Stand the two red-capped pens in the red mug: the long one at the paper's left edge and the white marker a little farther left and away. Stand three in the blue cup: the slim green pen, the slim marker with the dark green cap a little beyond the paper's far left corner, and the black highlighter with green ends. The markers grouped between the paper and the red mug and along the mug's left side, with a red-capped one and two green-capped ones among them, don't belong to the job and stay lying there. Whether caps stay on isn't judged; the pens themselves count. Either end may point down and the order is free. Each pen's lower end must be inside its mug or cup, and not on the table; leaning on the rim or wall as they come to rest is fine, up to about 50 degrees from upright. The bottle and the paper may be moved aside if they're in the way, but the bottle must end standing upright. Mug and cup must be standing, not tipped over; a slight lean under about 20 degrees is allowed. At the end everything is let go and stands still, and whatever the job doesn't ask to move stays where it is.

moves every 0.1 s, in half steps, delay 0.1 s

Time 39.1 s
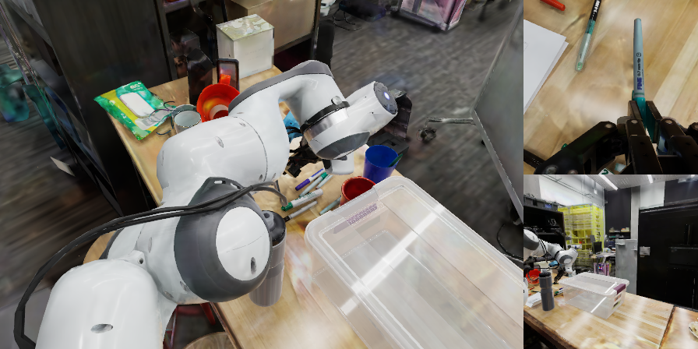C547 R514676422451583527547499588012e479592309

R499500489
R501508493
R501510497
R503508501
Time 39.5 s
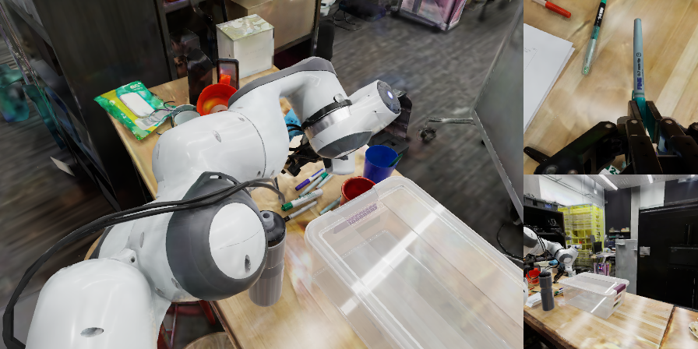C547 R513674420450582528548500588012e478589309

R502504504
R503504503
R503504503
R503504503
R503504503
R502504504
R502502505
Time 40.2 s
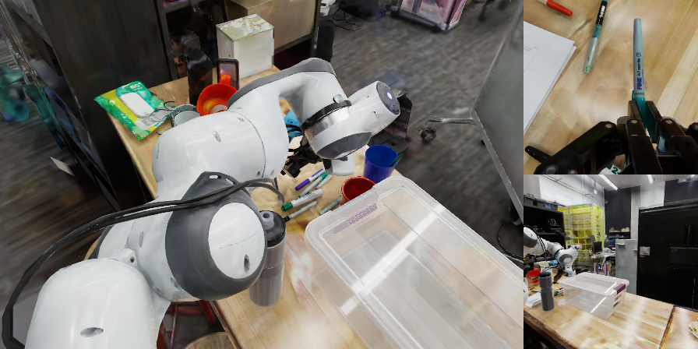C547 R513674419450582527548500588012e478589309

R502502505
R502502505
R502504504
R503504503
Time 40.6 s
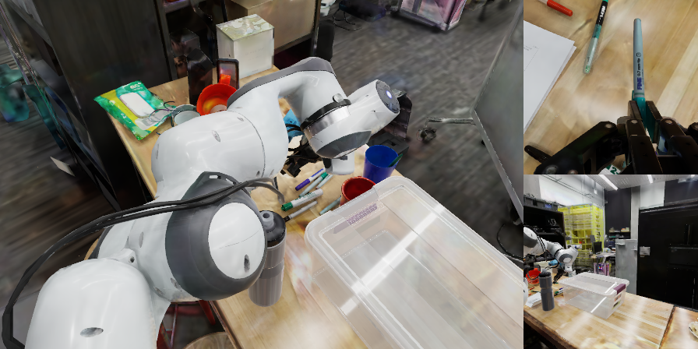C547 R513674420450582527547500588012e478589309

R503506503
R503506503
R503504503
hold
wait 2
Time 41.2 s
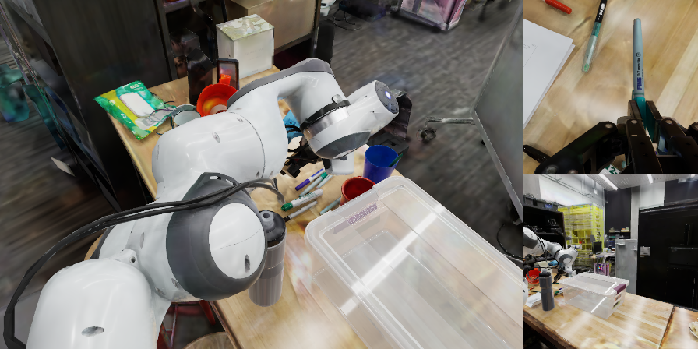C547 R513675420450583527547500588012e478589309

hold
hold
hold
hold
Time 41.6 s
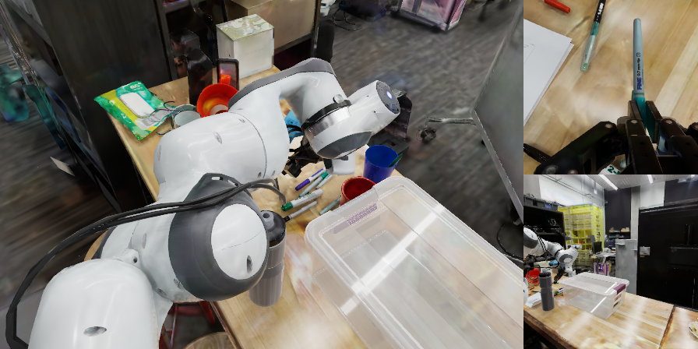C547 R514675420450582527547499588012e478589309

hold
R497476484507490492490
R496452467514482483490
R496428449519476474490
R492406433521472469490
R489392424523472468490
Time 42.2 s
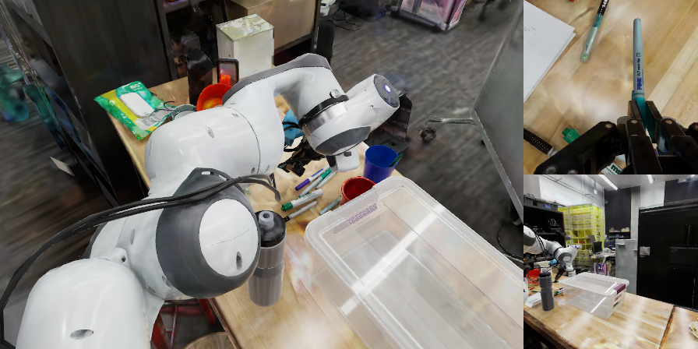C547 R516671419456585528537489592012e475585308

R490392416523470469490
R498398415522470470490
R506406418520470471490
R517412426517468470490e449414437
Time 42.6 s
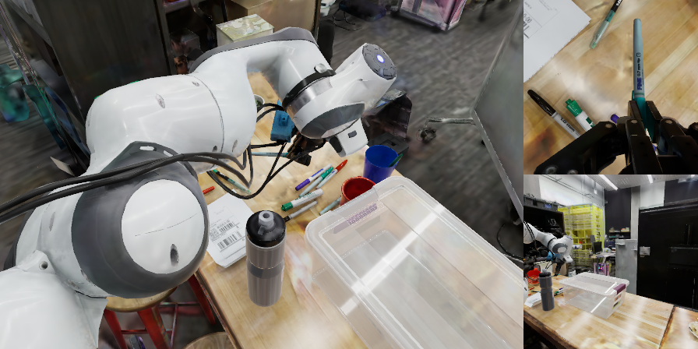C547 R518655413468589532517472594012e465571301

R525416434515468471490e458428442
R537422446514468469490
R545426455514468467490
R554434469513468466490
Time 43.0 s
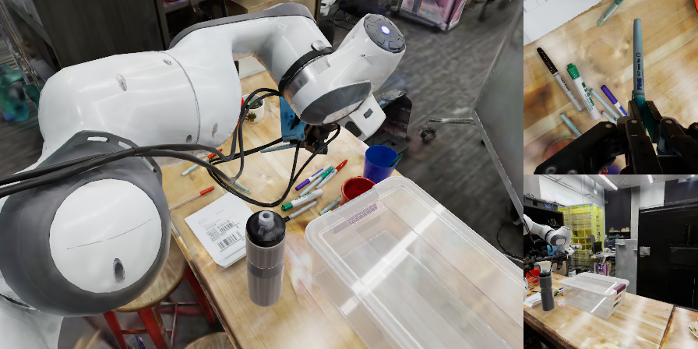C547 R524641408479591536495462592012e461563295

R559438475511466466490
R564448486509466467490
R569452497509466467490
R552466498507476477490
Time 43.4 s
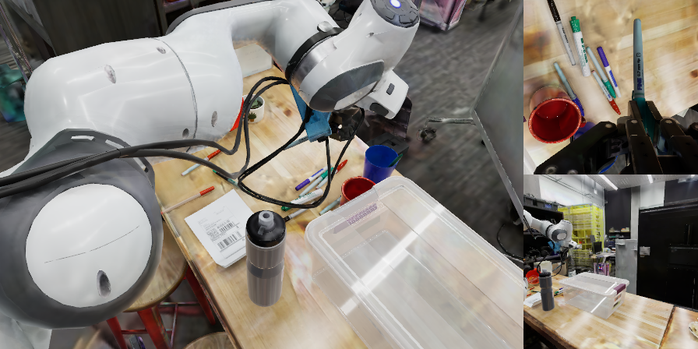C547 R533632407489592539474460588012e461560293

R559472504504476476490
R569478512505474472490
R556488512503480477490
R566496520501480473490
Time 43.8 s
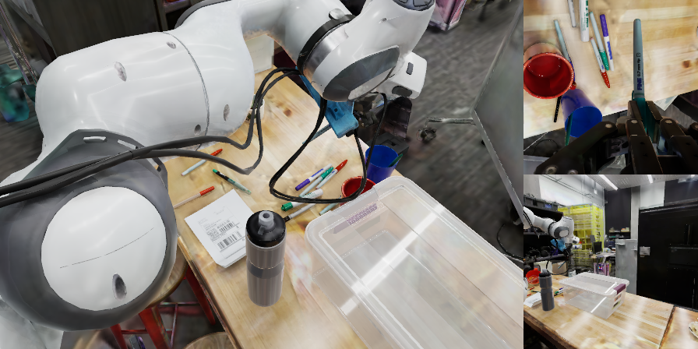C547 R543625410497590543454461580012e464560294

R576502527498476468490
R564508524498482472490
R571514531497480470490
R578516537498476466490
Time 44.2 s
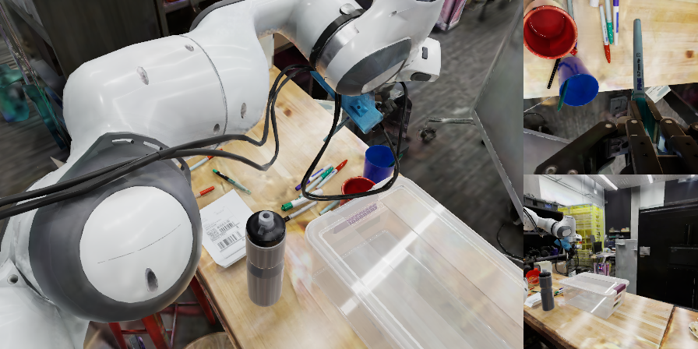C547 R551623413504590544440466573012e468564296

R564514530498482472490
R569520536497480470490
R574524541498478466490
R560520534498482472490e529558531
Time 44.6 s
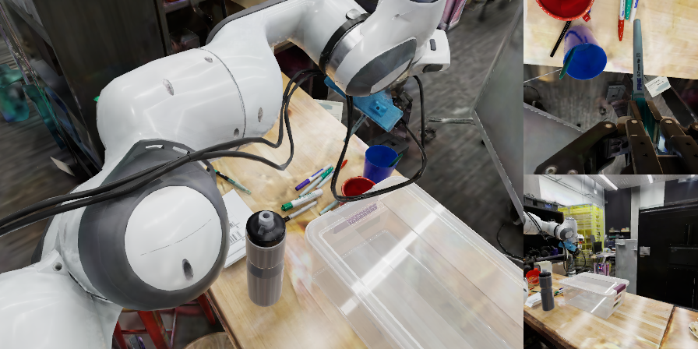C547 R560624419512588545428476565012e472570300

R564530539499480470490
R565538547498476468490
R552530542501482473490
R549544544502486479490
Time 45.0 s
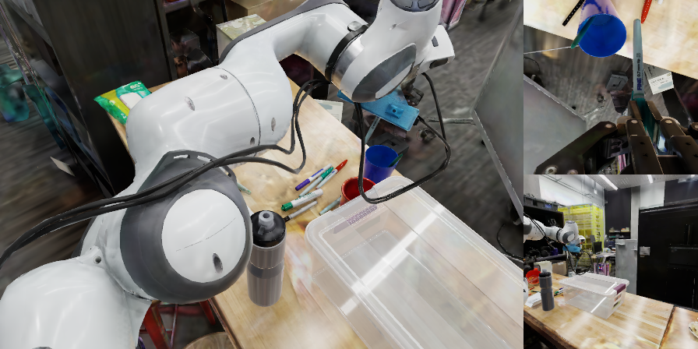C547 R567627423519587545419488557012e477577304

R543556546502488481490
R541560547503488483490
R534574535504492489490
R524584524504496494490
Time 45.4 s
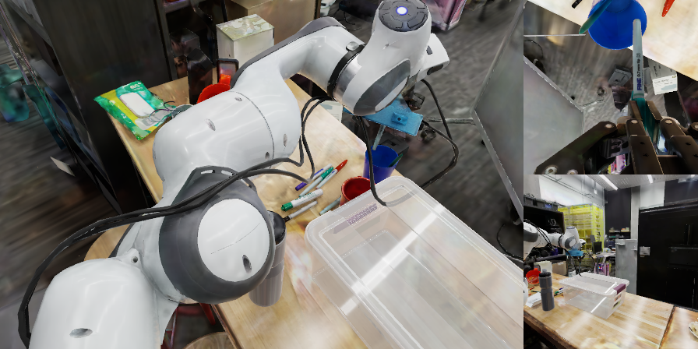C547 R573637429525585546414498550012e482587307

R517580512505498498490
R510576508
R509564505506500499490
R510554502
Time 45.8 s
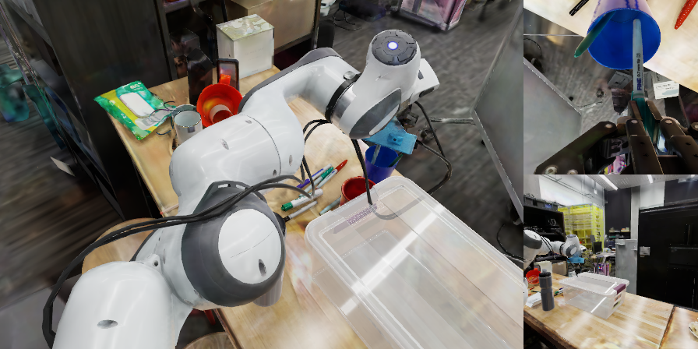C547 R575651432526585546413500549012e484595309

R511544499
R510534498
R510526498
R510520498
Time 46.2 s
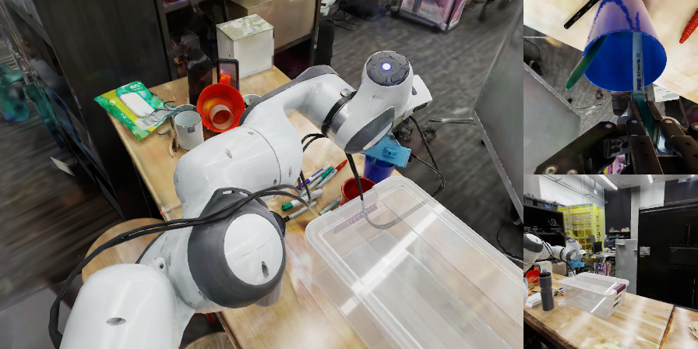C547 R575660432526585546412500548012e485598310

R510512498
R510510498
R510510498
R510512498
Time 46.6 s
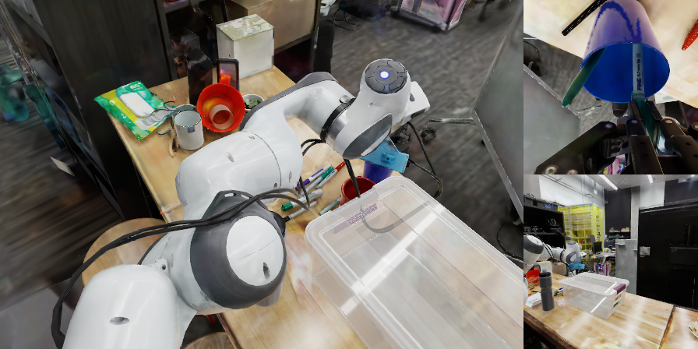C547 R575663432526585546412500548012e485600310

R510514498
R510510498
R510502498
R510496498
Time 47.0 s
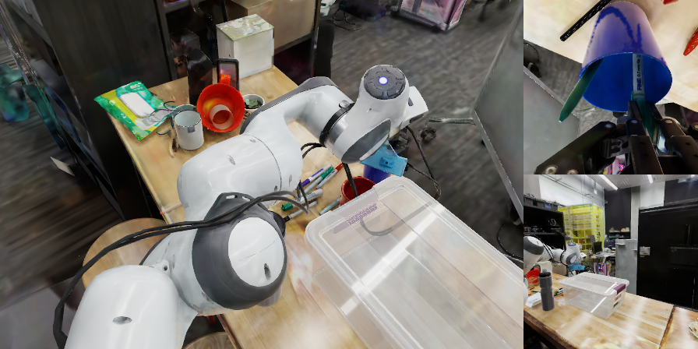C547 R575666432526585546412500548012e485601310

R511494499
R511492499
R511492499
R510494498
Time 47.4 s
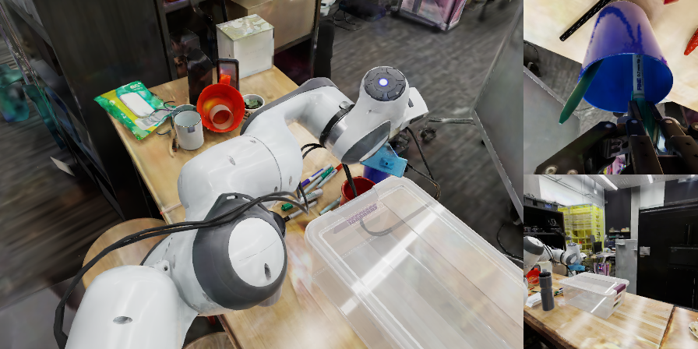C547 R575666432526584547413499548012e485601310

R507496497
R503498497
R500500496
R500500496
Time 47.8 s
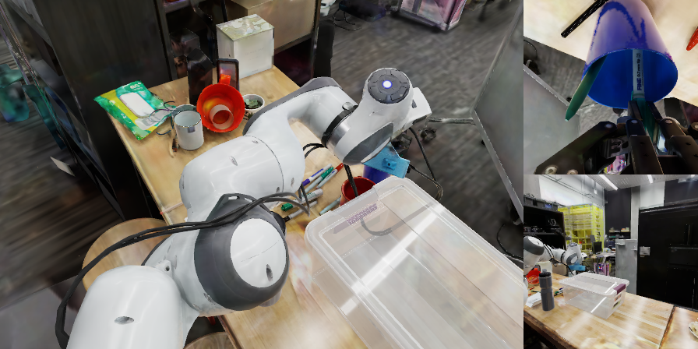C547 R576665432525584548413498549012e485601310

R500500496
hold
R497500497
R495500498
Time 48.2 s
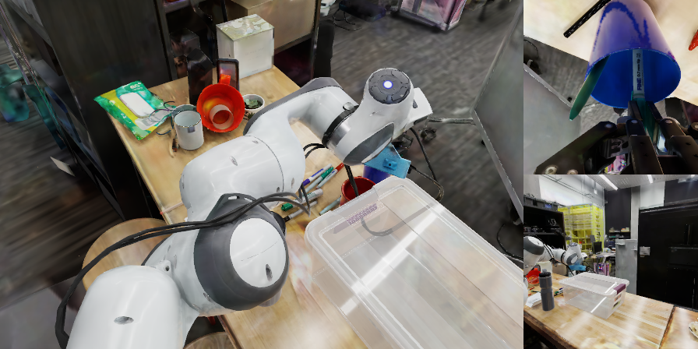C547 R576665432526584548413499549012e485601310

R496500500
hold
hold
hold
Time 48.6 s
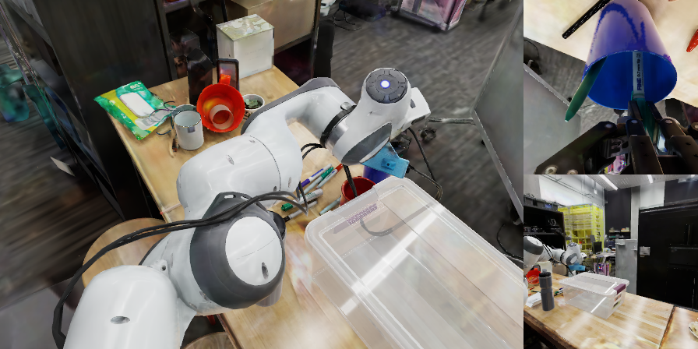C547 R576665432526584548413499549012e484601310

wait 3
R500500500500500500518
R500500500500500500518
R500500500500500500518
R500500500500500500509
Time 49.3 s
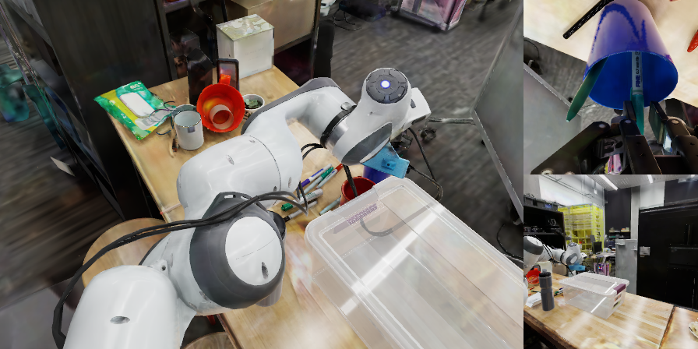C547 R576665432526584548413499549021e484601310

hold
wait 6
R497474493
R492448488
R475436479501510513500
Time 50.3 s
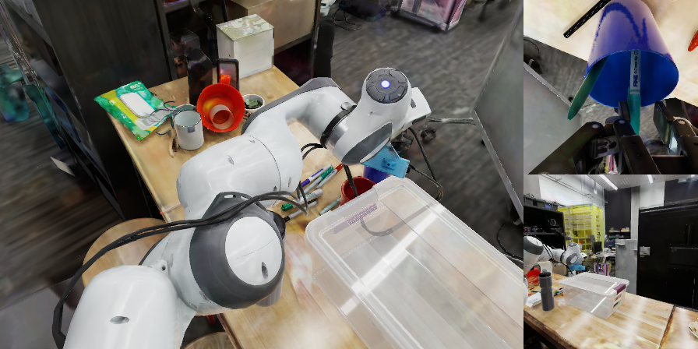C547 R576665432526584548413499549029e484601310

R458430471505518524500
R435448464504528538500
R420466460503532545500
R411484459502536548500
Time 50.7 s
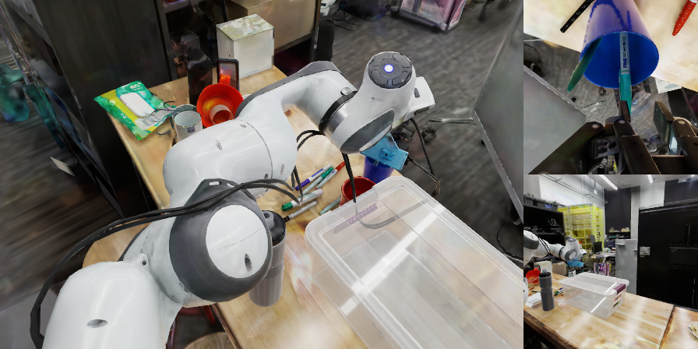C547 R573656430524584549417492556029e480593310

R407494461502538548500
R407500461502538548500
R408504463500538548500
R408504463500538548500
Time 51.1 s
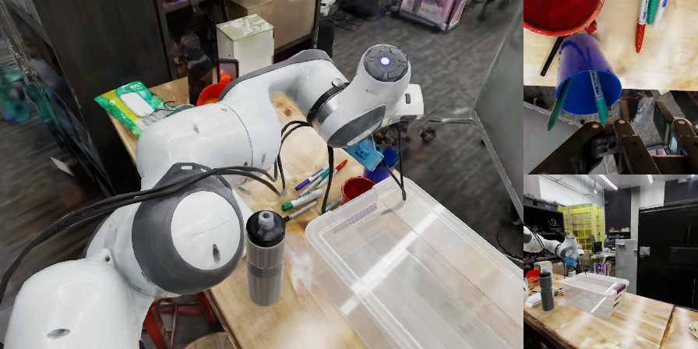C547 R561655426515587547432475569029e473586308

R409502465498538549500
R407502465497538547500
R408502467496538548500
R406504468496536548500
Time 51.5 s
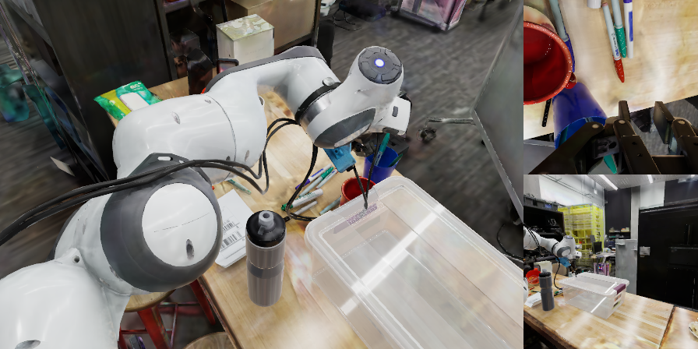C547 R552656423507589546450463579029e469581307

R406506468496536548500
R407506470495536546500e464468484
R405506471493538547500e466470483
R405506471490538546500
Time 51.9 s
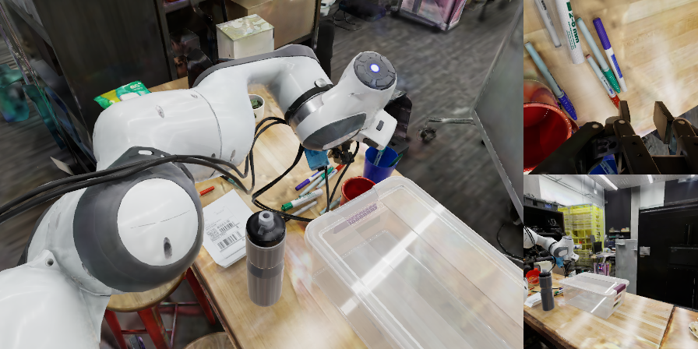C547 R539658419495590544477456587029e464577305

R404508473490538546500
R404508473489536547500
R404508473489536547500
R405508475486536546500
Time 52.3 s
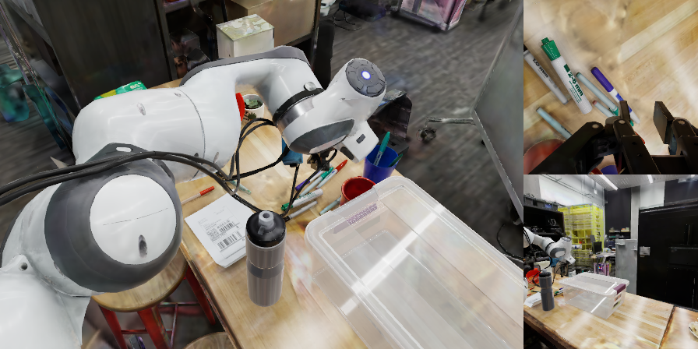C547 R528661417486590542504458591029e460574303

R405510475486536546500
R402512479486536546500
R400514480486536546500
R401516481484534547500
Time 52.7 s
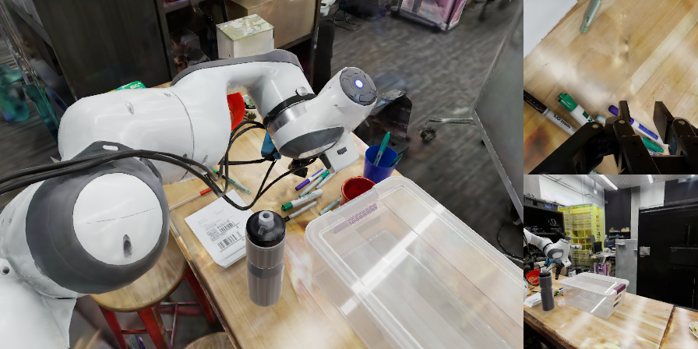C547 R518663414477589540528466590029e457573302

R401516481482534548500
R405516484481534546500
R413514487484530542500e491494495
R423510491485524535500
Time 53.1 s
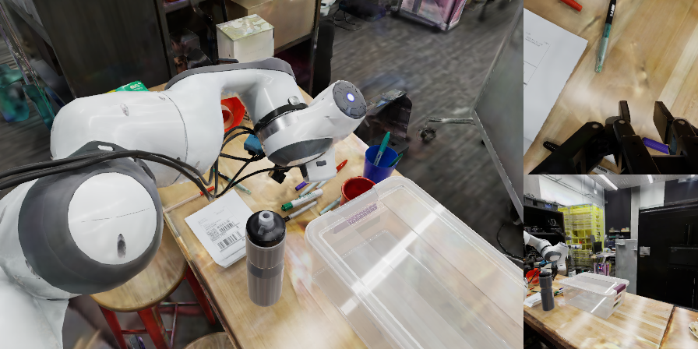C547 R507668412468586538549481585029e456572301

R436510494489518529500
R446512498488514523500
R452514500491510519500
R456514500492508517500
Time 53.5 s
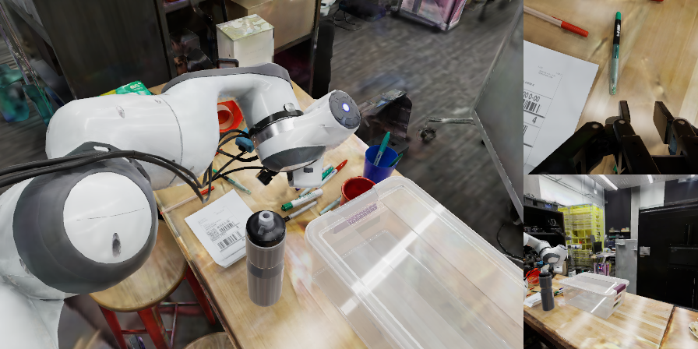C547 R501670412462584538559490580029e454572301

R461514500491506515500
R463514501491506515500
R464514503491506515500
R464516503493504514500
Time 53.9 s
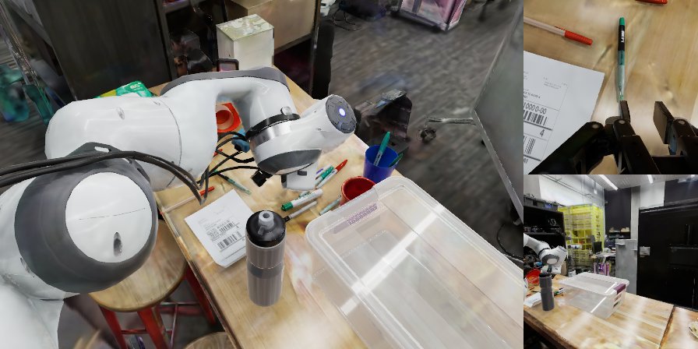C547 R498671412460583538563495578029e454572301

R470514503494502511500
R475512503493502510500
R479508503495500509500
R482508504494500507500
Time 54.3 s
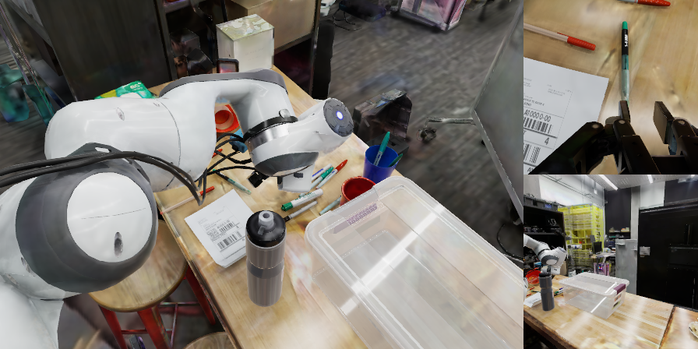C547 R496672412458583538564497577029e454573301

R482508504494500507500
R482508504494500507500
R485506505496500506500
R492506506
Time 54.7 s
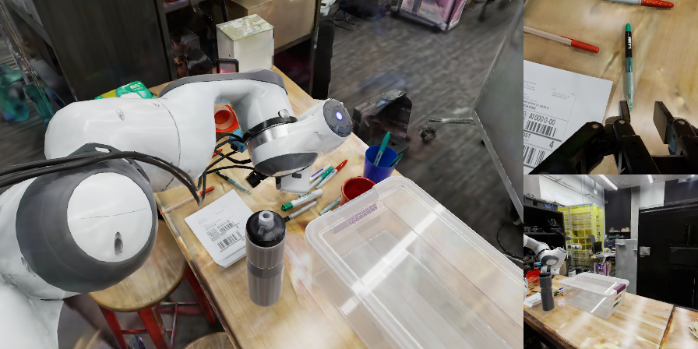C547 R494673412457582537564499577029e454573301

R497502508
R502500508
R502500505
R503498503
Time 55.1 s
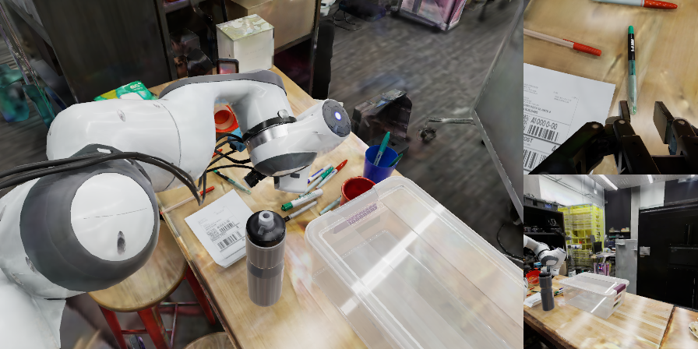C547 R494673412456582536564501577029e454574302

hold
hold
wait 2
R487514510500498500495
R478528523500498500495
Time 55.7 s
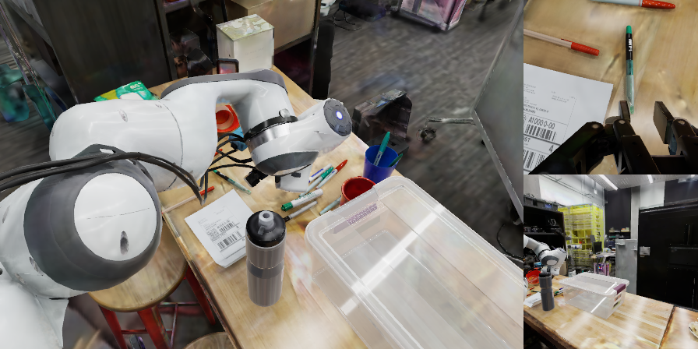C547 R494673413456582536564501577029e454574302

R470548531
R473564537
R484570532
R494570529
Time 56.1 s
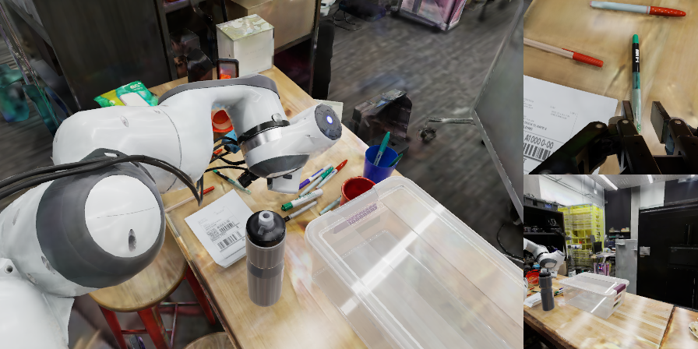C547 R488679416453581536563502578024e454578304

R502556523501502493500
R507542519502502495500
R508526514
R509516511
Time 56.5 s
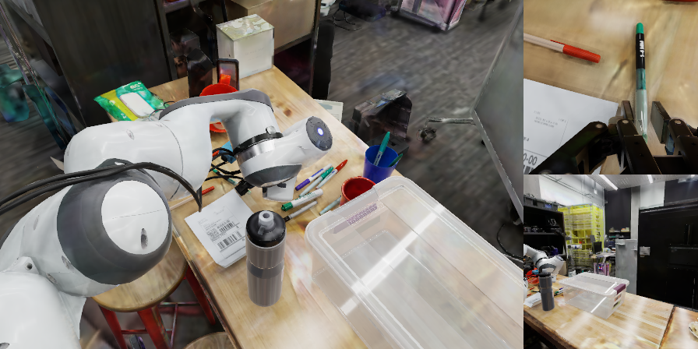C547 R487688418454582535563503578024e454584307

R509510511
R509506509504500494500
R508508507504500494500
R508512507504500494500
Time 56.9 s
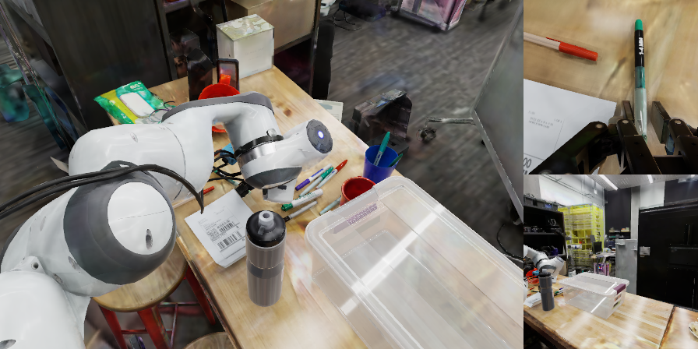C547 R487690418453581535563503578024e455586308

R508512507502500495500
R508514507502500495500
R507514506502500495500
R509514505502500495500
R508514503502500495475
R508514503502500495475
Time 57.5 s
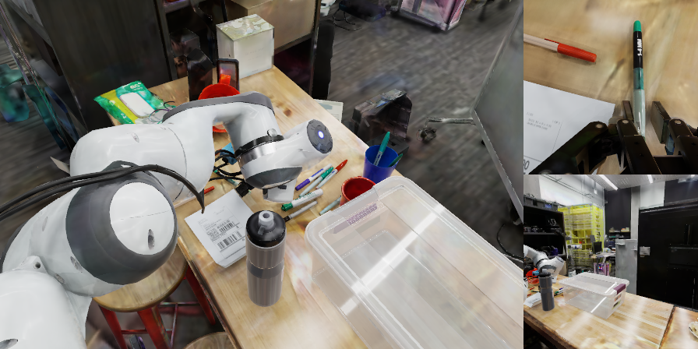C547 R487690419453581535563503578024e455586308

R508514503501500493477
R504514498500498496489
R504512498500498496489
R504512498500498496489
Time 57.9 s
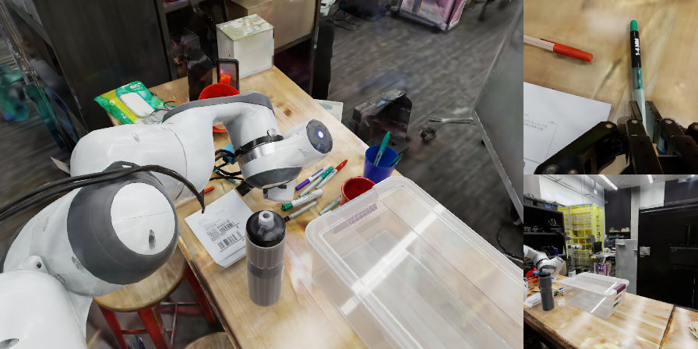C547 R487690419454581536564502577011e455586308

R504512498
R504512498
R503512497
R503512497
R505492496
R507470492
R509444491
R512416488
R509402487
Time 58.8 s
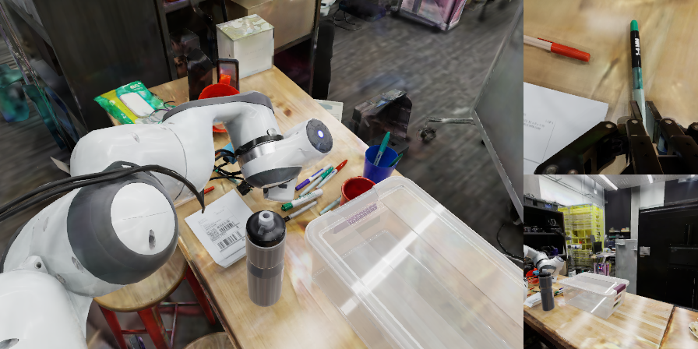C547 R488689420455581536564501577011e455586308

R503392483e483440473
R493408479e484446474
R490430474495500504490
R489450470494502505490
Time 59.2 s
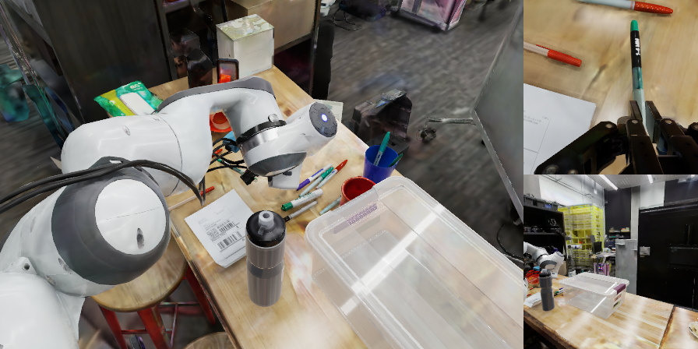C547 R491681422457582538563497578011e454583307

R488460468494502505490
R490462469494502507490
R490460469494502507490
R492460473496502506490
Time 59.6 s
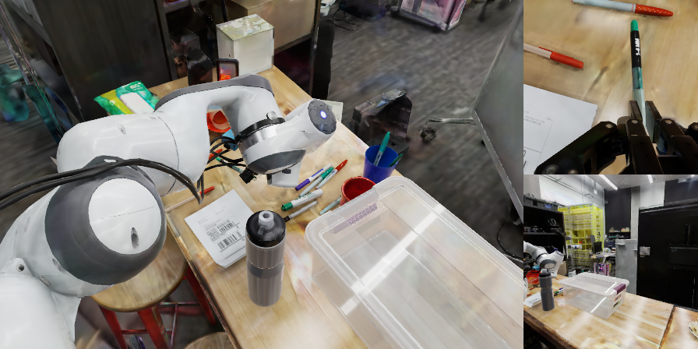C547 R490680421457582537562497578011e453583306

R493466479498502505490
R494476487
R496490495
R500500500
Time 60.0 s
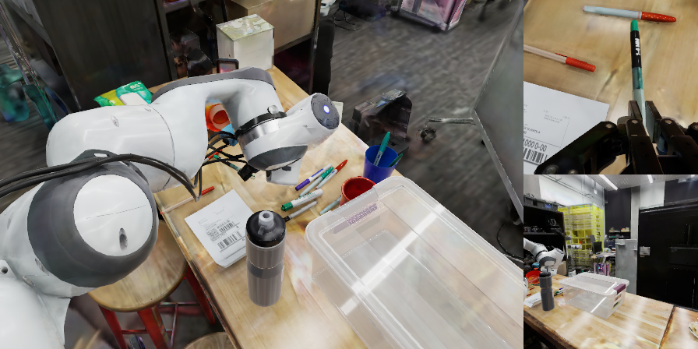C547 R489674418455582536563500577011e453578304

R502508504
R502508505
R501508506
R501508506
R501508506
R502508505
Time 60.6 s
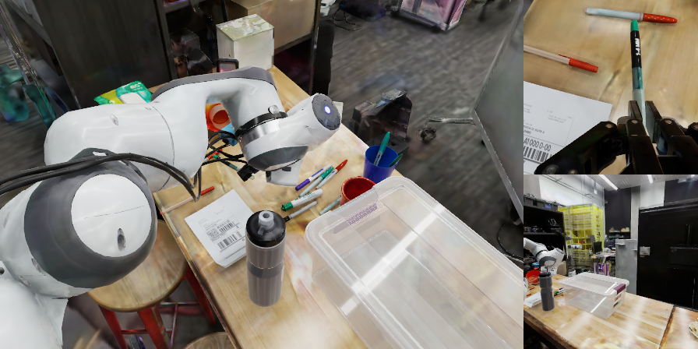C547 R489674417455582536564501577011e453577304

R503506507
R505506506
R505506506
R505504506
R505502506
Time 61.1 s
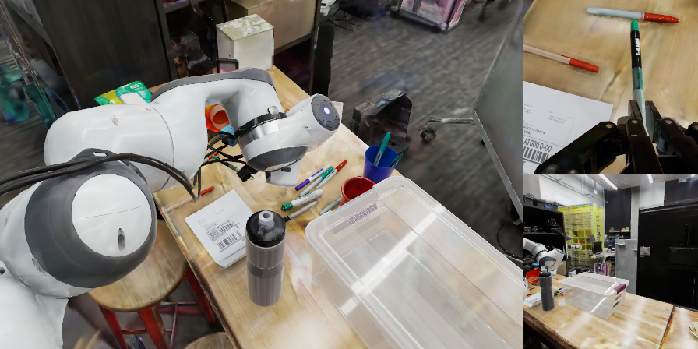C547 R489674417455582536563501577011e453577304

R505500506
R507500506
R506498504
R505498502
